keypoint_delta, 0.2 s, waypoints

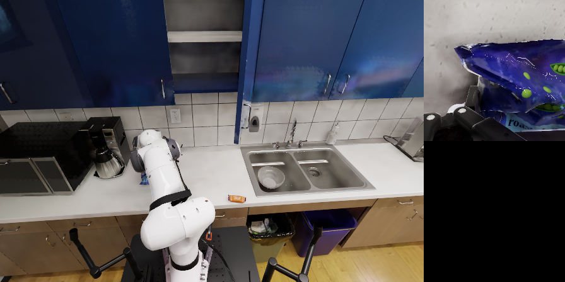R -426 1011 1007, -14 94 -32, 17 -30 -94, 87. Camera 1219, 0 57 82, 100 0 0

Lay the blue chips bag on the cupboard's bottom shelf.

R498511504496497501493503508
